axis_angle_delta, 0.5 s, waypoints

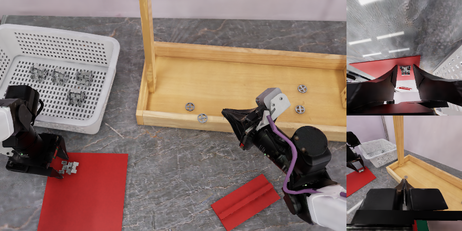R 353 -109 160, 74 68 -1, 68 -74 0, 0. L 272 285 16, -3 -1 -100, 99 -13 -3, 45. Camera -23 -3 841, 47 2 -88, 3 -100 0

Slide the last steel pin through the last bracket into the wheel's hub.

right position: 0.0 0.0 0.0; rotation: -0.55 0.80 0.25 0.1; gripper: 0.0
left position: 0.3 0.0 6.5; rotation: 0.25 -0.32 -0.91 2.0; gripper: 4.6
